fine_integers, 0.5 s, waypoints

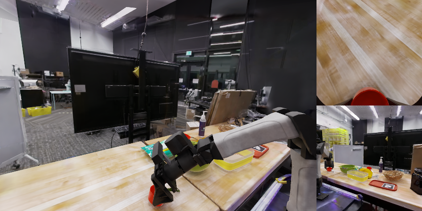R 385 222 26, 55 51 -66, 67 -74 -1, 59. Camera 121 506 422, 68 -71 -18, -71 -70 4
38513,22159,2622,-24380,-9356,-11026,5877

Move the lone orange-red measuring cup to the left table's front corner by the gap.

34968,19861,6092,-24370,-9369,-11018,1762
